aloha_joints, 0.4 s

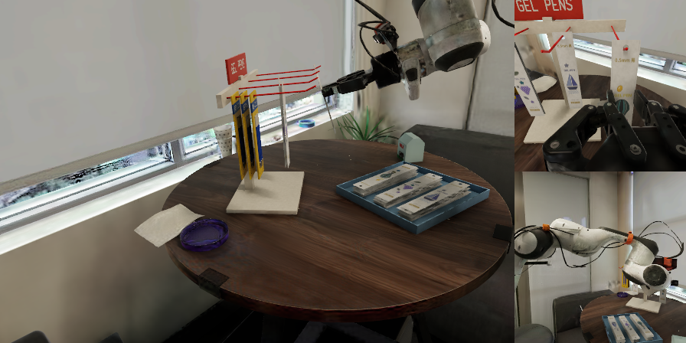R joints -8 19 -10 -98 93 131 72, 790 -100 218, 80 52 -29, 53 -84 -2, 32. Camera 302 626 386, 67 -63 -39, -71 -70 -9
[-0.143, 0.325, -0.180, -1.703, 1.622, 2.287, 1.250, 0.37]

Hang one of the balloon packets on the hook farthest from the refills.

[-0.175, 0.475, -0.119, -1.627, 1.994, 2.160, 0.942, 0.00]
